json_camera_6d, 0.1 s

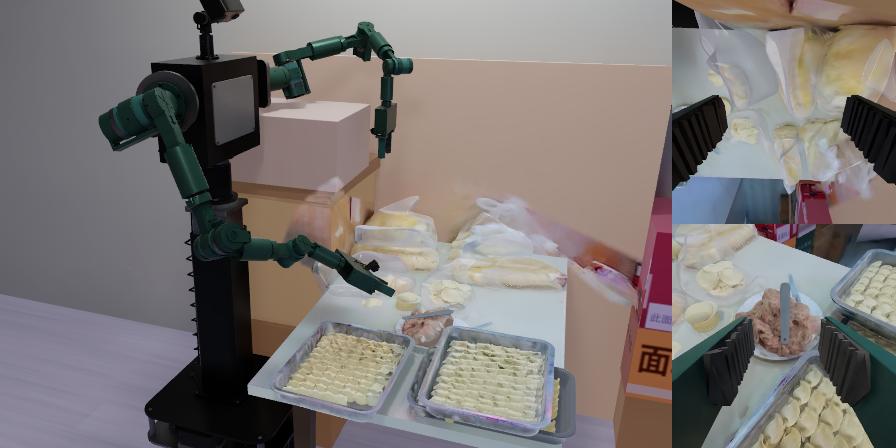R 143 183 1760, 78 44 44, 32 32 -89, 44. L 174 -259 2208, -1 94 34, 31 -32 90, 80. Camera 967, 0 -94 -34
{"right": {"position": [0.143, 0.183, 1.760], "rotation": [0.531, -0.840, -0.112, 0.325, 0.324, -0.889], "gripper": 0.044}, "left": {"position": [0.174, -0.259, 2.208], "rotation": [-0.951, -0.112, 0.288, 0.309, -0.318, 0.896], "gripper": 0.080}}

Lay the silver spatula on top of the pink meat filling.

{"right": {"position": [0.141, 0.184, 1.760], "rotation": [0.530, -0.841, -0.110, 0.324, 0.320, -0.890], "gripper": 0.044}, "left": {"position": [0.174, -0.259, 2.208], "rotation": [-0.951, -0.111, 0.288, 0.309, -0.317, 0.897], "gripper": 0.080}}
